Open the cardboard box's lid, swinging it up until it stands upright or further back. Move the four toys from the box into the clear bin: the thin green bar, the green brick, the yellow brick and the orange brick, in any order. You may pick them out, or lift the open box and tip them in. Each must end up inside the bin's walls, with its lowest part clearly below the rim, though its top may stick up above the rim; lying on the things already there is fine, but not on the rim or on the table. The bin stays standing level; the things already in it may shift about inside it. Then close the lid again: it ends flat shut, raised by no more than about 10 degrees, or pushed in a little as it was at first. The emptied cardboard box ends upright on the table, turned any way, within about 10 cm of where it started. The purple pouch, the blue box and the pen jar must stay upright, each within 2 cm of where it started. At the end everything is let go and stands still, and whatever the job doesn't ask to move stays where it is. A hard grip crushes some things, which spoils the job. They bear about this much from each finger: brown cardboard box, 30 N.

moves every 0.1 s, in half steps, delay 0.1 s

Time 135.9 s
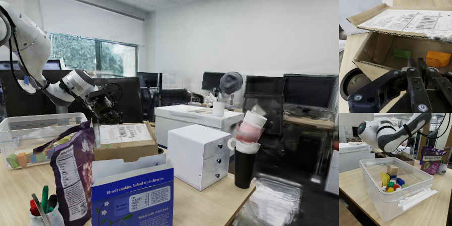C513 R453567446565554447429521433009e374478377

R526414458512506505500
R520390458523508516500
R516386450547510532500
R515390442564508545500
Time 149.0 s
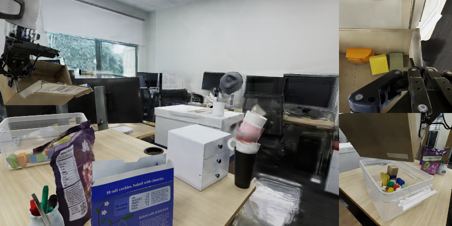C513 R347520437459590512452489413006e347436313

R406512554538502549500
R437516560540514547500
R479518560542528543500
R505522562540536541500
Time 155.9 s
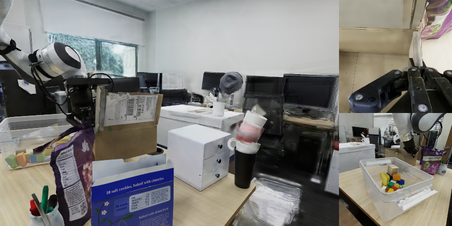C513 R436564408539577449421499438006e369447346

R516554519504502496500
R520536520505502494500
R522526518505502492500
R522524518505502492500
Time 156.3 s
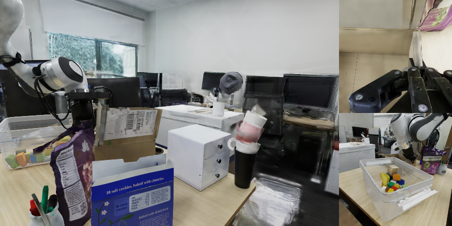C513 R436571408538577448422497438006e372450351

R520518518505502492500
R517514517505502492500
R517508517505502492500
R517506517505502494500
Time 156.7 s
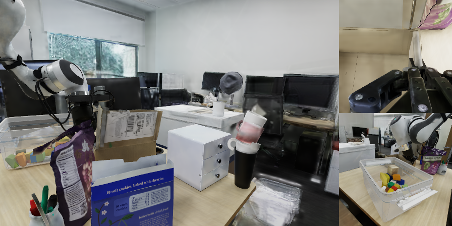C513 R436572408538577449422498438006e372451352

R517506517505502494500
R517506517505502494500
R515506513503502494500
R511504509
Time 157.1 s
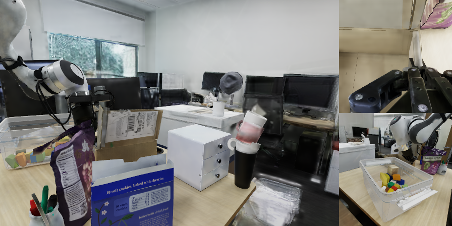C513 R438573409540577450421501438006e373451352

R506502505
R504500502
hold
hold
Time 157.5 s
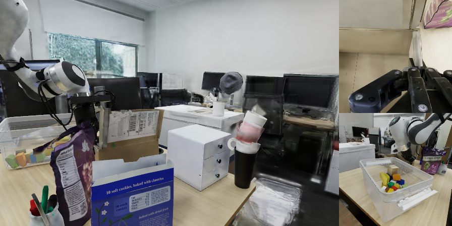C513 R439573410540576450421502439006e373452353

hold
hold
hold
hold
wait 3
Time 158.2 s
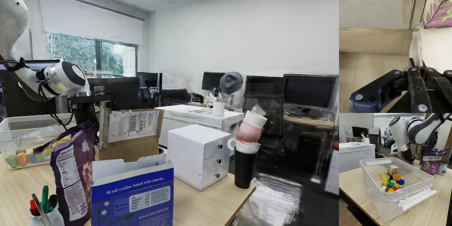C513 R439573410540577450421502439006e373452353

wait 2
R498498498500500500517
R498498498500500500517
R498498498500500500515
R498498498500500500506
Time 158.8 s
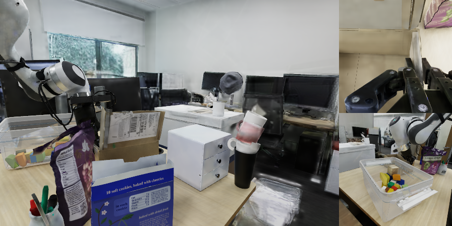C513 R439573410540577450421502439023e373452353

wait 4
R498500496
R498502496
R498502496
R492494501
R488486503498502500500
R485440517500504502500
R484394527
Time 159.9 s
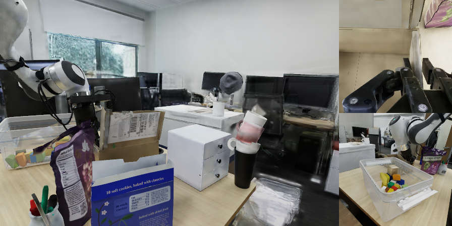C513 R438572411541577450421502438023e372451351

R515356529509504511500
R543334528516502519500
R564326525520500524500
R576324520521500528500
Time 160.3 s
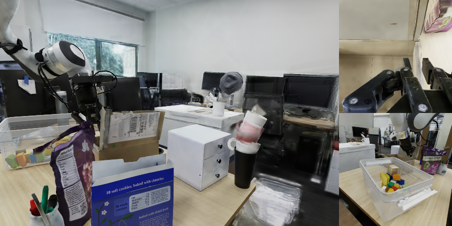C513 R442550416538582456420504440023e370447345

R583348505523500530500
R588372496527498532500
R600414471529498534500
R608446449531496535500
